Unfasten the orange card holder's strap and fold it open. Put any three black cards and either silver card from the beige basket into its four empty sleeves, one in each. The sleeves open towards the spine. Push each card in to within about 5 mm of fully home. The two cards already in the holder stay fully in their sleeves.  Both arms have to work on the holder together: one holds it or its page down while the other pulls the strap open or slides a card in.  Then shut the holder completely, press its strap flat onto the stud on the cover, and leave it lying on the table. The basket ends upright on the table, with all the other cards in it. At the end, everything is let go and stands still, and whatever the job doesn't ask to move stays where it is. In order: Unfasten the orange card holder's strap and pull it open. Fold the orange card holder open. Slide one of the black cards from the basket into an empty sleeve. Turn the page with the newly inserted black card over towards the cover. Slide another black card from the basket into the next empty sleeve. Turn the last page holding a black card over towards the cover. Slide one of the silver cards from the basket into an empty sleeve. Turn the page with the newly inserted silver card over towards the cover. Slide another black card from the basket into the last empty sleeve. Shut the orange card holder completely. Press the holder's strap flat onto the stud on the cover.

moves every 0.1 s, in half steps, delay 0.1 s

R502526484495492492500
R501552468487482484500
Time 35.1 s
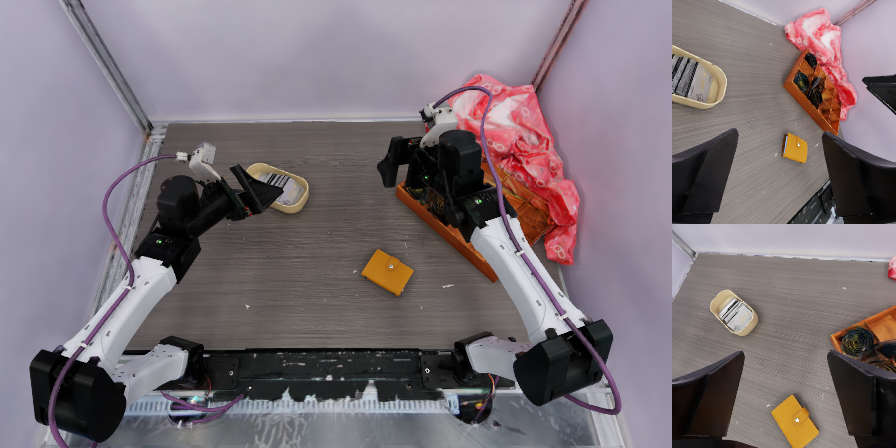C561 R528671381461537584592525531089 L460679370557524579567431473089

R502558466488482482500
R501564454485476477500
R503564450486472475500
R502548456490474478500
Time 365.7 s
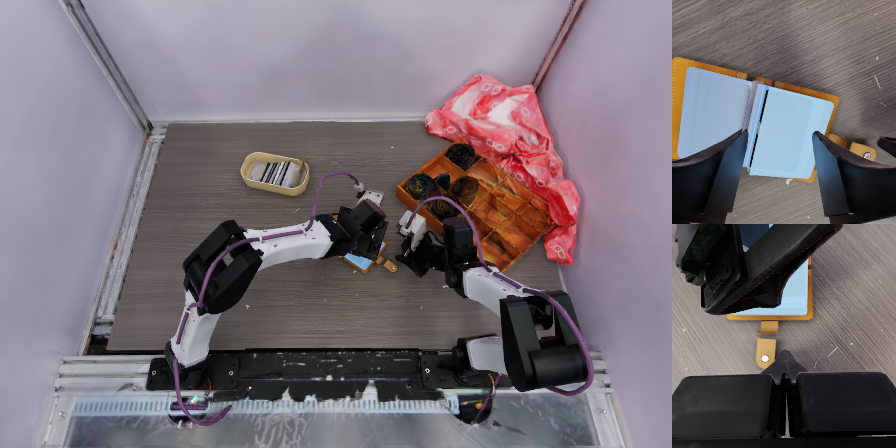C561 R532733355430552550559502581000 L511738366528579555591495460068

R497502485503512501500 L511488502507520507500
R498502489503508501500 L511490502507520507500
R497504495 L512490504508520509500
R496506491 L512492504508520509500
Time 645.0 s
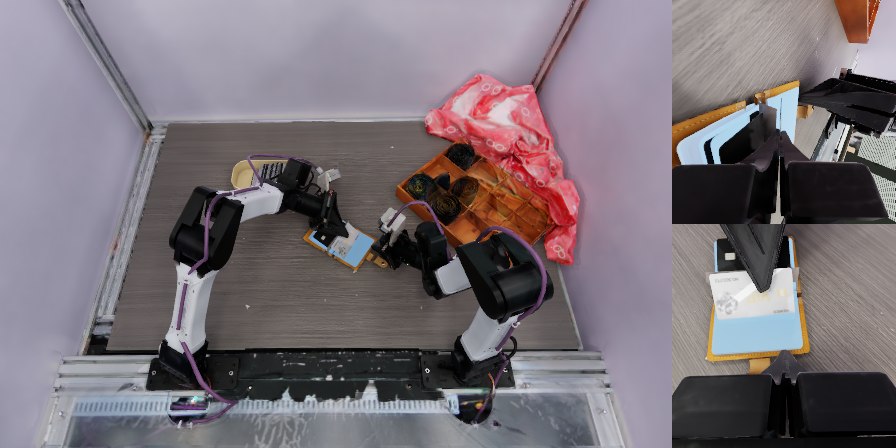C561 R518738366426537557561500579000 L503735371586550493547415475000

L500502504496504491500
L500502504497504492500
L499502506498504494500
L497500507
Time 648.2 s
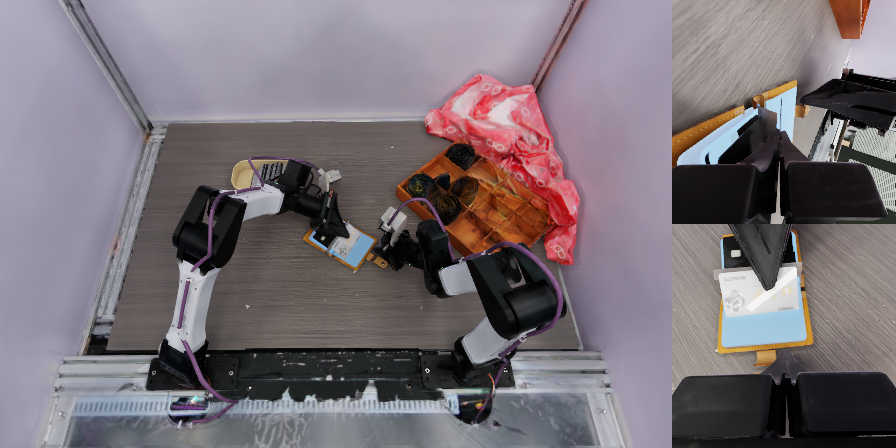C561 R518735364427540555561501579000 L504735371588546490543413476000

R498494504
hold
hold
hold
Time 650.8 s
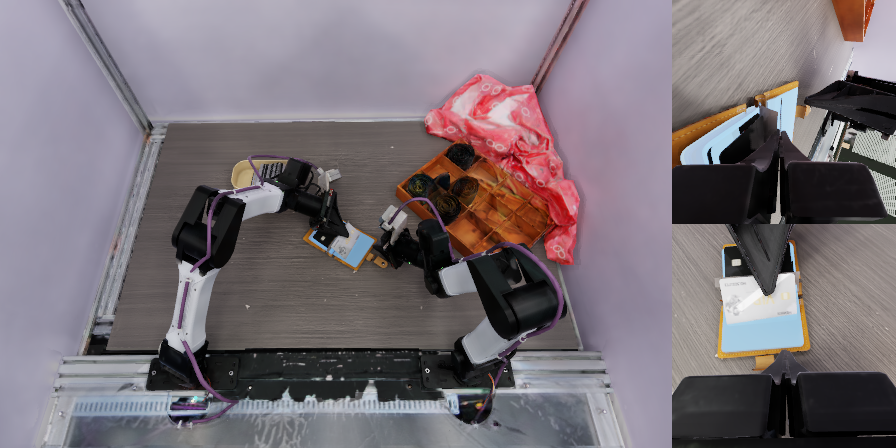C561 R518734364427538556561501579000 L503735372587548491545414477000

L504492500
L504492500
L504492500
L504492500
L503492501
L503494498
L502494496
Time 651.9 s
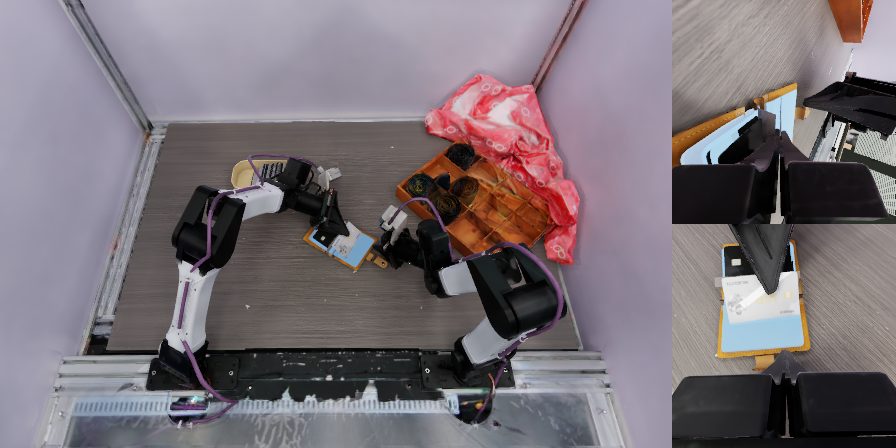C561 R518735364427538556561501579000 L504735372588548492544414476001

L502496496
hold
hold
hold
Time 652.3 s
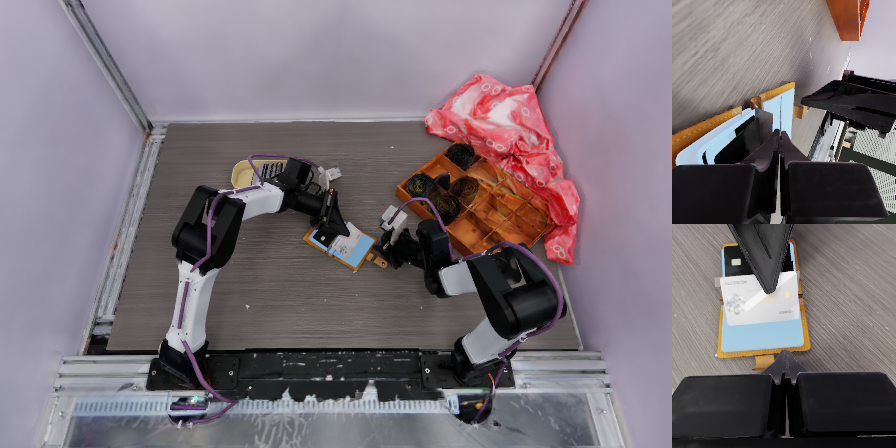C561 R518735364427538556561501579000 L504734372588547491543413476001

hold
R495506503500498500500 L494498502501500502500
R490514507 L489494505500502504500
R490516507 L480494510
R493510507 L475494514
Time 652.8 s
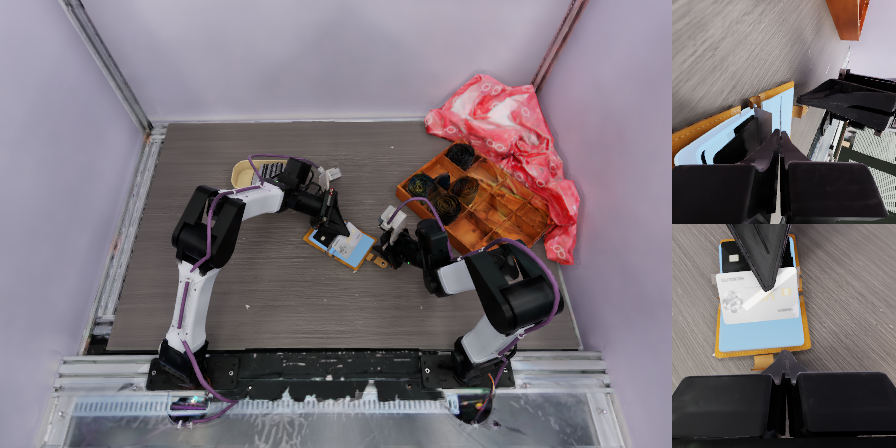C561 R518738364427541555561503579000 L504733372588547490544413476001

R493494507507498503500 L476500511
R493496504506498501500 L473506506
R494498502 L476510504
R496500500 L479508504
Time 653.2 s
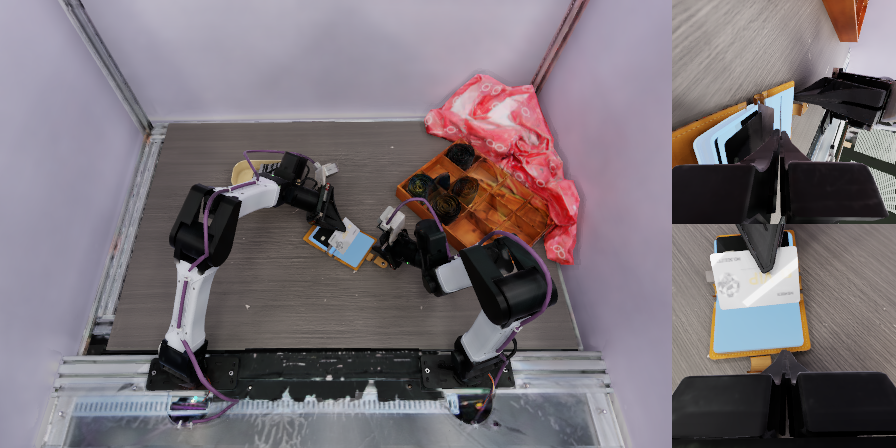C561 R518738365427540555561502579000 L501732374588547491544414475001

R496504500 L482510505
R494506499 L483516504
R496506498 L491520497
R497506495 L497522492
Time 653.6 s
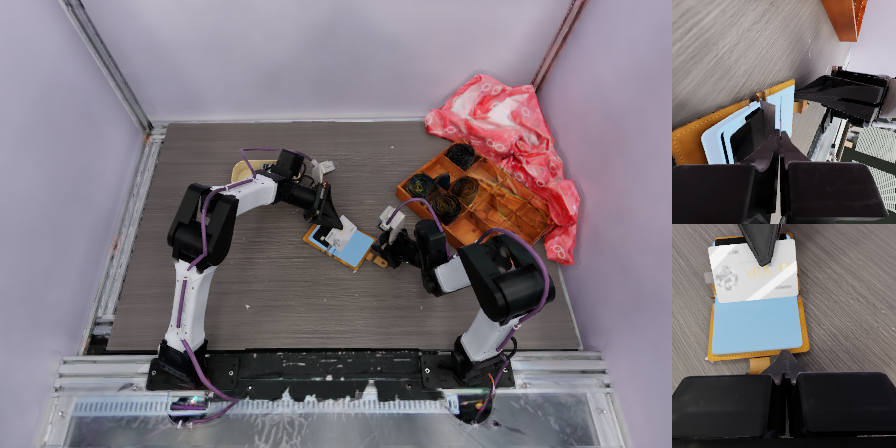C561 R517738366427538556561501579000 L499732376588547491544414474001

R497506495 L499520491
R498506494 L499522491
R498506494 L497522492
R498506494 L497522495
R498506494 L497520495
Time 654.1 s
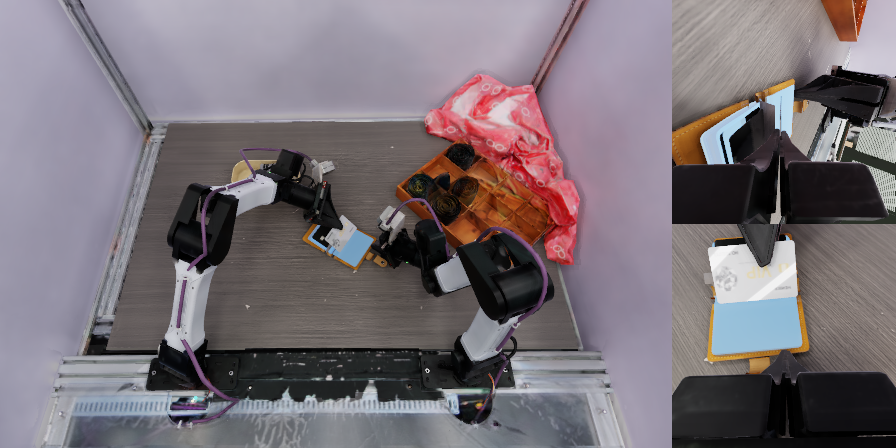C561 R517738366426538556561501579000 L499732376588547491544414474001

R498506494 L496522493
R498506494 L497520495
R500506493 L497520495
R500506493 L497518495
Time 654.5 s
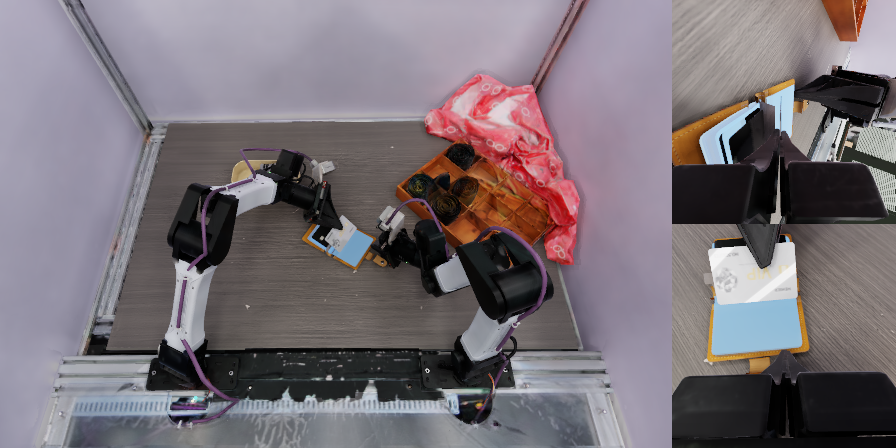C561 R517738366426538556561500579000 L499732375588547491544414474001

R500506493 L497512495
R500506493 L498506497
R500506493
R500506493
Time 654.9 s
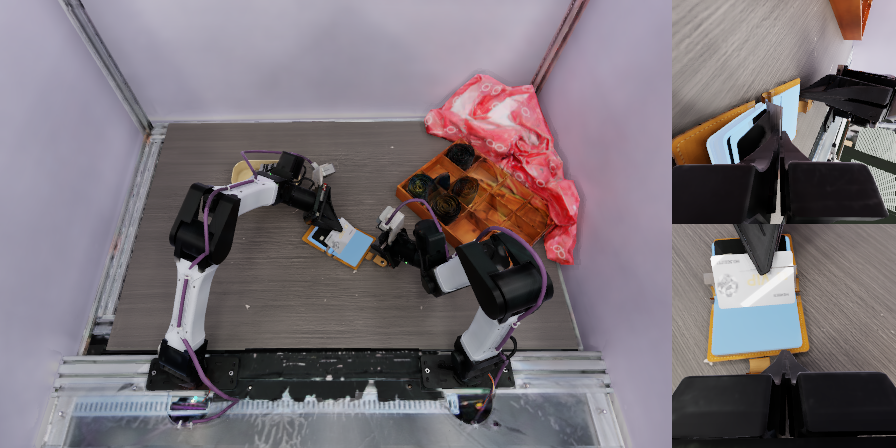C561 R517738366427538556561500579000 L499734375587548490544414475001

R500506493 L493500497
R501506494 L489500498
R501506494 L487500499
R501506494 L488498500
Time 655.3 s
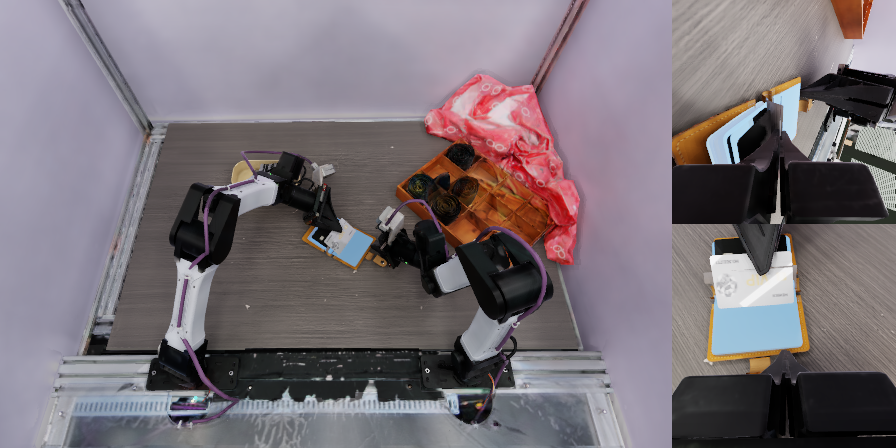C561 R517738366427538556561500579000 L499734375587548490544414475001

R501506494 L488498503
R501506494 L489498505
R501506494 L492498505
R501506494 L495498503
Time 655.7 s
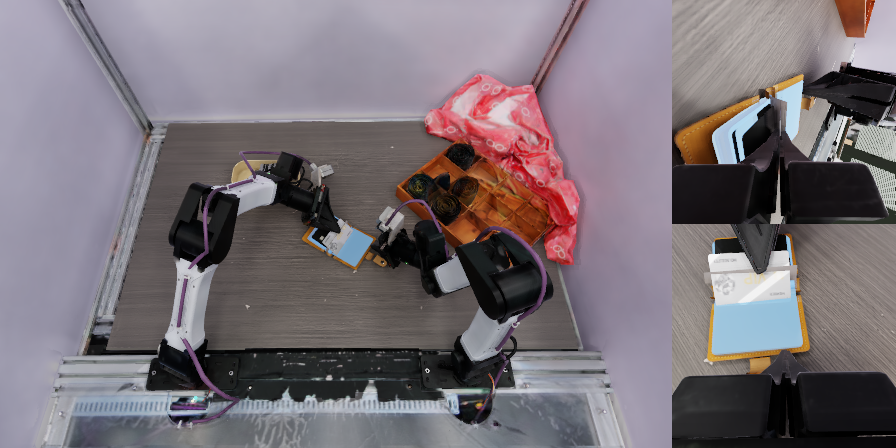C561 R517738366427538556561500579000 L498735375587549490545414475001

R501506494 L497496502
R501506494 L497496502
R502504496 L497496502
R502504496 L497496502
R502506496 L497496502
R501506497
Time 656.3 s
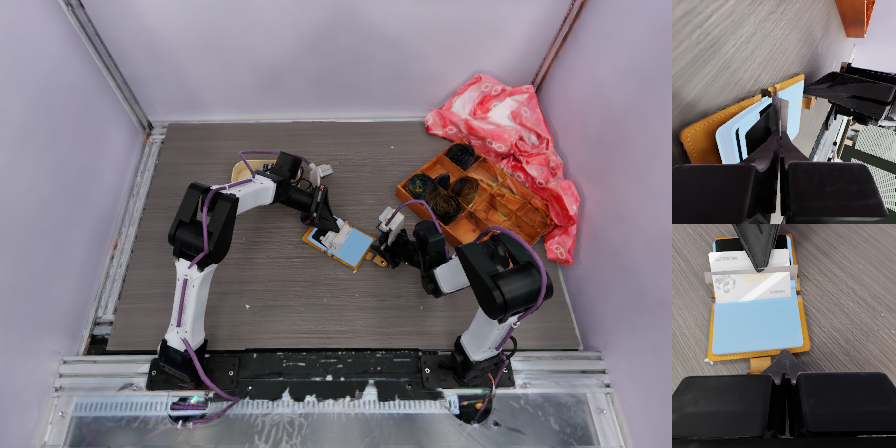C561 R517738366426538556561500580000 L497735375587548490545414475001

R501504497
R501504497
R501504497
R501504497
R501504497
R501504497
hold
L504500502
L505500504502498499500
L505502504
L507504503
L507506503
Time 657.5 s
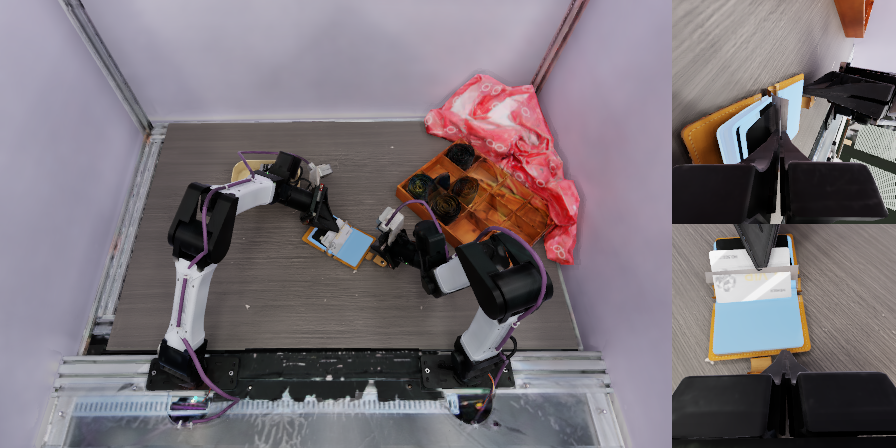C561 R517738366426538556560500580000 L497734375587548490544414475001

L506508501
L506508501
L506508501
L506506501
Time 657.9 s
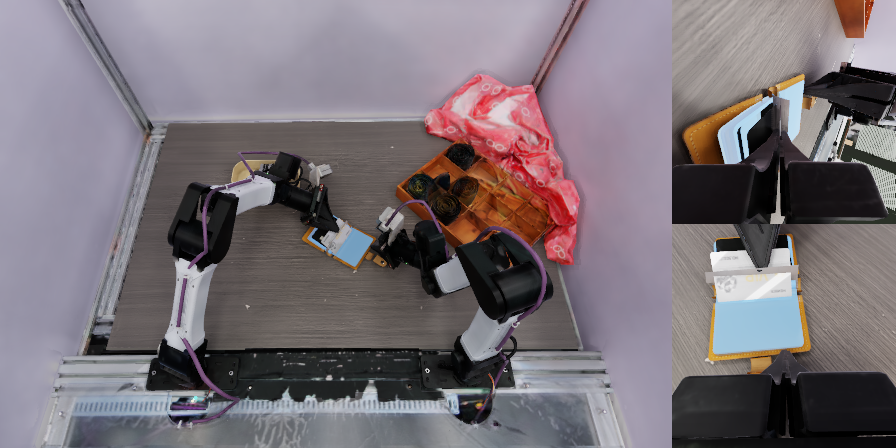C561 R517738366426538556560500580000 L497735375587548490544414475001

L506506501
L506506501
L504506502
L502504503
